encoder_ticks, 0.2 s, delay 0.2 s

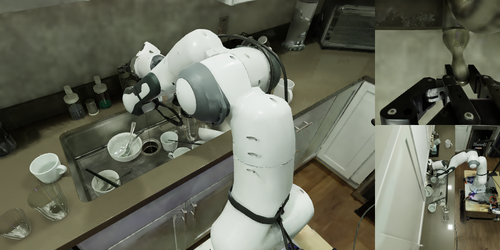R joints -5 18 4 -117 -3 201 3, 789 -5 218, 91 2 -41, -1 100 2, 26. Camera -89 264 705, 61 -40 -69, -55 -83 0
1989,2258,2097,722,2012,4335,2082,26

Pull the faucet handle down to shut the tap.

1984,2242,2098,680,2013,4351,2088,0
